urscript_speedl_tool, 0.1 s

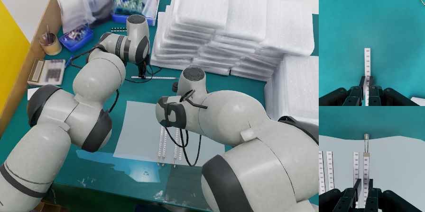R 103 928 435, 0 100 0, 99 0 -10, 17. L -80 939 695, 0 100 0, 4 0 100, 10. Camera 954, 0 87 49, 100 0 0

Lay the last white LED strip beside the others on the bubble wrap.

speedl(in_tool([-0.003, 0.002, -0.001, 0.00, 0.00, 0.00]), a=5) # right
rq_move(204) # right
speedl(in_tool([0.000, 0.000, 0.000, 0.00, 0.00, 0.00]), a=5) # left
rq_move(255) # left
